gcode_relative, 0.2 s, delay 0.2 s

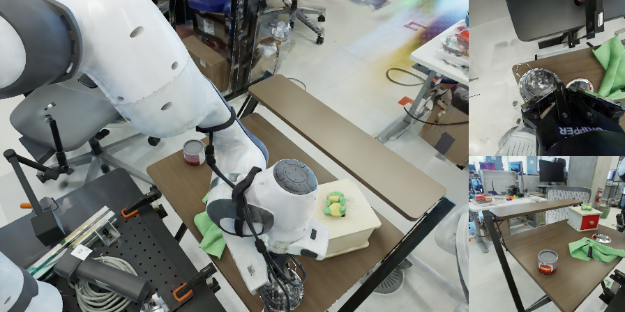R 469 -201 62, -3 1 -100, 16 99 0, 7. Camera 224 -409 806, 38 54 -75, 82 -57 0

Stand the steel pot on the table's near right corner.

G91 G1 X-2.0 Y-2.1 Z-8.2 A-0.1 B-0.1 C-0.4 S0.0
